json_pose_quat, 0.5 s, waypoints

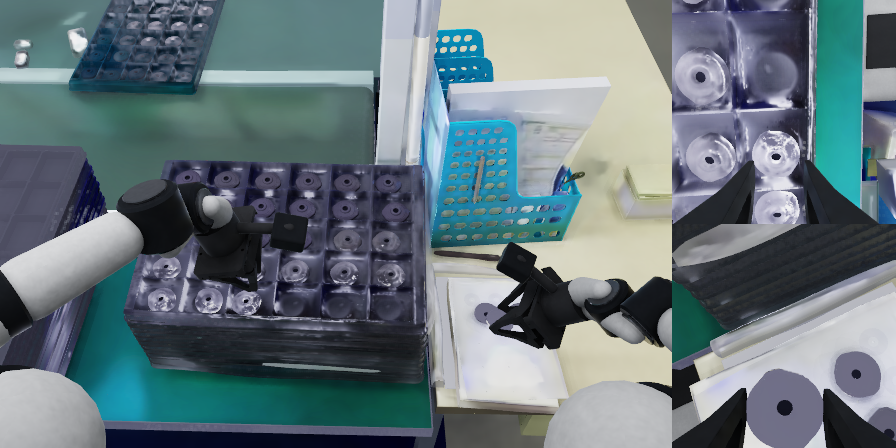R 459 -231 126, 22 62 -75, 91 -41 -7, 39. L 452 129 225, 3 -27 -96, -100 5 -4, 26. Camera -46 -13 949, 63 3 -77, 4 -100 -1
{"right": {"position": [0.459, -0.231, 0.126], "rotation": [0.217, -0.793, -0.498, -0.275], "gripper": 0.039}, "left": {"position": [0.452, 0.129, 0.225], "rotation": [0.084, 0.681, -0.719, 0.107], "gripper": 0.026}}

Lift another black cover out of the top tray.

{"right": {"position": [0.465, -0.229, 0.068], "rotation": [0.117, -0.821, -0.529, -0.179], "gripper": 0.034}, "left": {"position": [0.458, 0.144, 0.186], "rotation": [-0.019, 0.692, -0.720, 0.046], "gripper": 0.027}}
